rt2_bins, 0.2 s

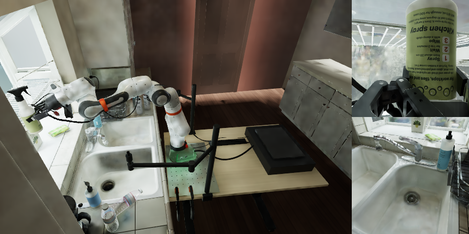R 773 274 497, 88 32 -35, -34 94 0, 59. Camera 128 1158 1090, -8 -80 -59, -99 10 0

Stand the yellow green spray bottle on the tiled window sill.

0 119 141 112 127 127 132 128
